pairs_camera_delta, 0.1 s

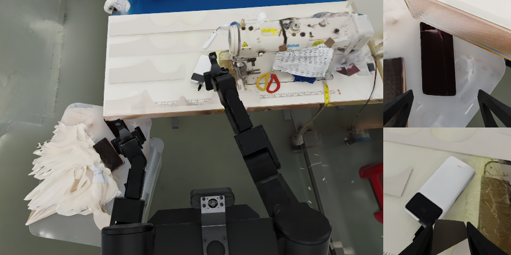R 82 -216 1200, -21 -33 92, 95 -30 11, 40. L -274 39 1227, -31 -23 92, 86 -47 17, 81. Camera 1108, -2 -37 -93

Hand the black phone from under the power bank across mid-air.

R: position x=-2 y=-2 z=-2 rotation rx=+0.4 ry=+0.0 rz=+0.0 grip=-19 | L: position x=-12 y=+3 z=+9 rotation rx=-0.5 ry=-1.1 rz=-1.3 grip=-1
